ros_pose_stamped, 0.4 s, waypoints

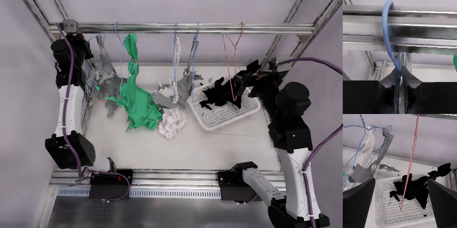R 266 -251 458, 97 24 -1, 24 -97 -1, 88. L 470 383 426, 100 7 -1, 7 -100 0, 6. Camera -178 4 957, 50 2 -87, 2 -100 -1
right_pose: {position: {x: 0.2663, y: -0.2505, z: 0.4582}, orientation: {x: -0.705, y: -0.083, z: -0.699, w: 0.088}}
right_gripper: {position: 0.0881}
left_pose: {position: {x: 0.4703, y: 0.3832, z: 0.4259}, orientation: {x: -0.711, y: -0.024, z: -0.703, w: 0.024}}
left_gripper: {position: 0.0062}

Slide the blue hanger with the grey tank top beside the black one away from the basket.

right_pose: {position: {x: 0.2663, y: -0.2506, z: 0.4580}, orientation: {x: -0.705, y: -0.082, z: -0.699, w: 0.088}}
right_gripper: {position: 0.0884}
left_pose: {position: {x: 0.4693, y: 0.3833, z: 0.4250}, orientation: {x: -0.713, y: -0.025, z: -0.700, w: 0.023}}
left_gripper: {position: 0.0279}
